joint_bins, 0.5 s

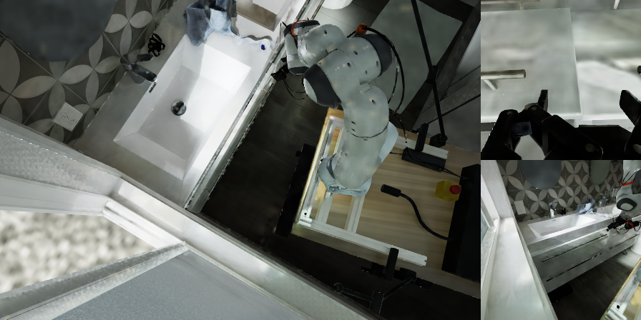R joints -20 24 -25 -136 111 152 -133, 376 -372 -96, 54 -11 -83, 22 98 2, 88. Camera 303 345 1194, 7 -20 -98, -94 -33 0

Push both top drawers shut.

130 132 130 135 129 130 132 254
